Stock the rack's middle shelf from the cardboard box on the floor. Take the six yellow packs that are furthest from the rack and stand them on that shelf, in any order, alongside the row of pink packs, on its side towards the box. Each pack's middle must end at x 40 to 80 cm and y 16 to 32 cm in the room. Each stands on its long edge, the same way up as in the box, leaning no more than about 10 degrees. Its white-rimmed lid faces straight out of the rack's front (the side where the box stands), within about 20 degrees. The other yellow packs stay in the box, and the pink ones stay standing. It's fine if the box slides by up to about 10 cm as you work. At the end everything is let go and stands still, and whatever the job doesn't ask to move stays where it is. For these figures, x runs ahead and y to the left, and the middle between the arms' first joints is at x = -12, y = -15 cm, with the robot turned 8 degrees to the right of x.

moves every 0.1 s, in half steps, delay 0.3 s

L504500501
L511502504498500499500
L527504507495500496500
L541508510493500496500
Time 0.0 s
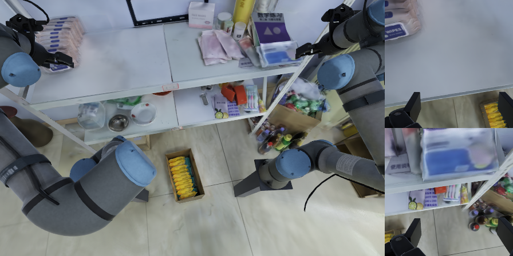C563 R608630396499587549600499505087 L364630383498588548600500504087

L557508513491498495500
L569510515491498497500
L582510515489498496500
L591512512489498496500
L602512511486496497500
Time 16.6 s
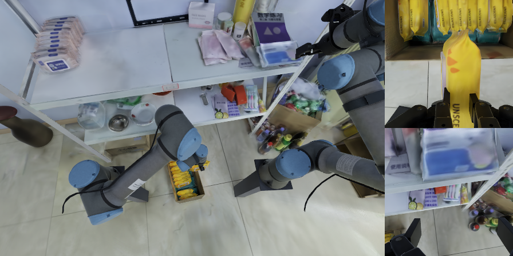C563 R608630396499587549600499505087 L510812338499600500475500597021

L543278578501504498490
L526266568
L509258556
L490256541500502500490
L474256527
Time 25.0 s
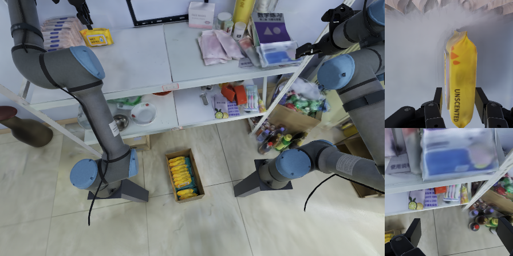C563 R608630396499587549600499505087 L360650475500600499481501598040

L695466423
L709468389
L741470339
L710476354
L689480330
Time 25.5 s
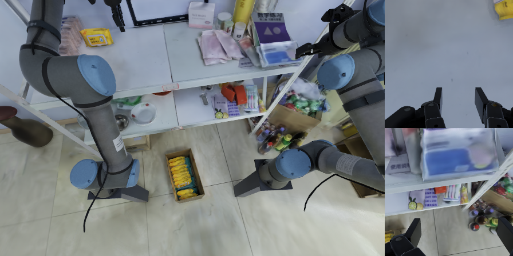C563 R608630396499587549600499505087 L407642459500600500481500598040

L695490279
L668488304
L628496298
L615508267
L597506294
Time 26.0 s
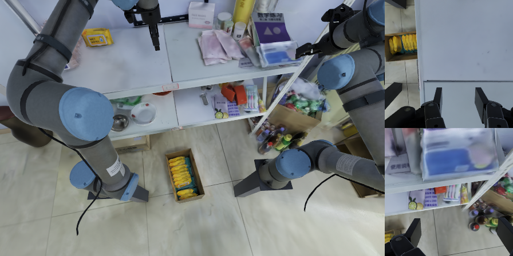C563 R608630396499587549600499505087 L460638412500600500481500598040

L564510313
L546518309
L546526266
L519522327
L506516394
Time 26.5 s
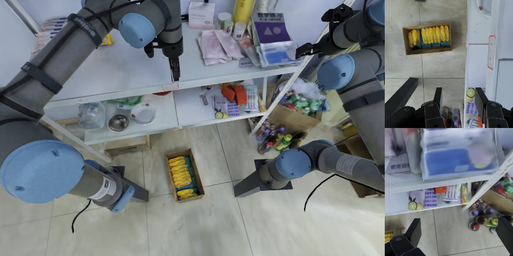C563 R608630396499587549600499505087 L477640373500600500481500598040

L501506454
L501502490
hold
hold
hold
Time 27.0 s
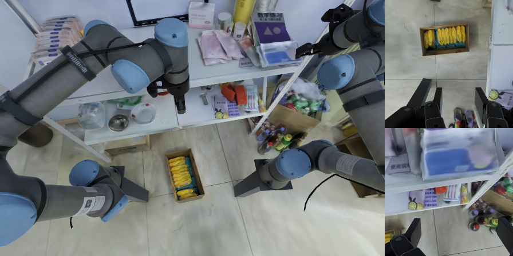C563 R608630396499587549600499505087 L481644343500600500481500598040

L504504501
L517516512
L535536527
L553560543
L569582553
L583604562500498500500
L592628565
L598652565500496500500
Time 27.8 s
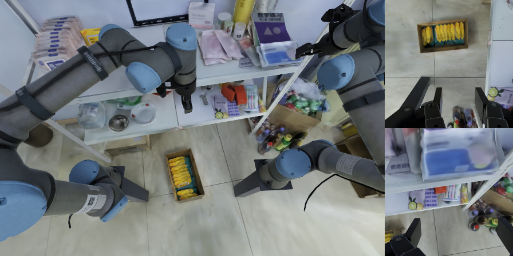C563 R608630396499587549600499505087 L488651348500600500481500598040

L601678562
L602700556500496500500
L597722545
L588740532500496500500
L577756516499496502500
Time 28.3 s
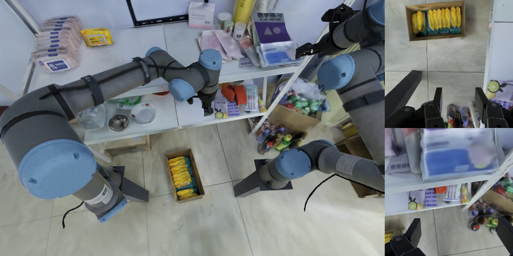C563 R608630396499587549600499505087 L510685363500600500479500598040

L561768500499494502500
L542774483
L522778467500496500500
L502776450
L482770435500496500500
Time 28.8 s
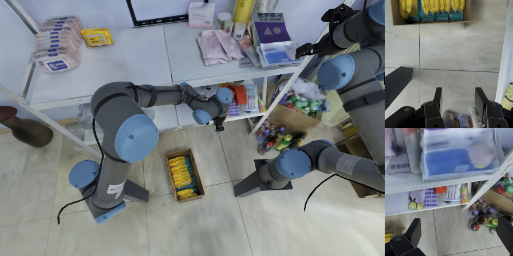C563 R608630396499587549600499505087 L529742368500600500476500597040

L463758422
L445744412497496501500
L431726405497496501500
L418704400
L409682401500496500500
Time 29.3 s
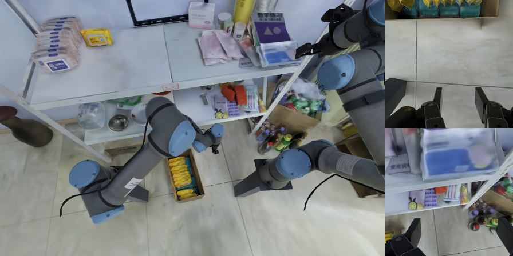C563 R608630396499587549600499505087 L527804355500600501473500596040

L408658405
L408636410
L412614417500498500500
L421592429
L435570442
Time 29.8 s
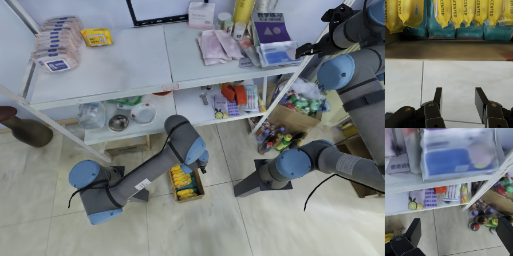C563 R608630396499587549600499505087 L508847333500600500470500596040

L451550458
L469528475
L485512489
L495502496
hold
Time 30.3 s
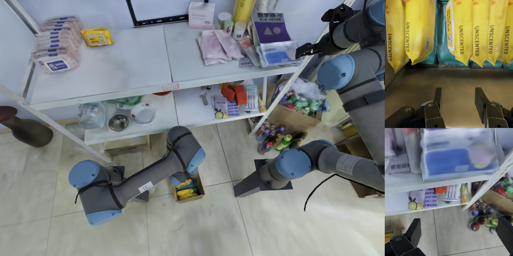C563 R608630396499587549600499505087 L492865319500600500470500595040

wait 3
L501524504500496500500
L501576515500492500500
L497620522500490500500
L494610519500492500500
L495558509
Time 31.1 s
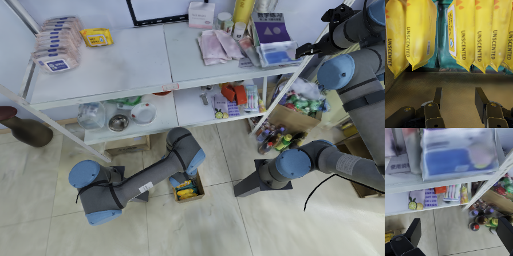C563 R608630396499587549600499505087 L491870319500600500468500595040

L499514504
hold
hold
hold
L499510502
